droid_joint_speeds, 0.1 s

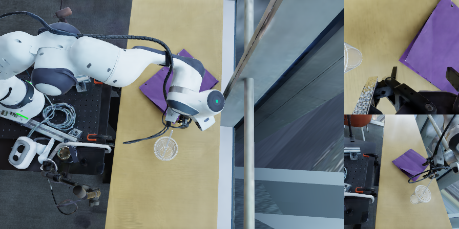R joints 5 52 -11 -73 16 104 -4, 660 2 105, -32 14 -94, 13 99 11, 88. Camera 650 -336 1317, -2 26 -97, 100 8 0

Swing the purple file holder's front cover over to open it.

[0.04, 0.07, 0.02, -0.15, 0.02, 0.22, 0.01, 0.00]
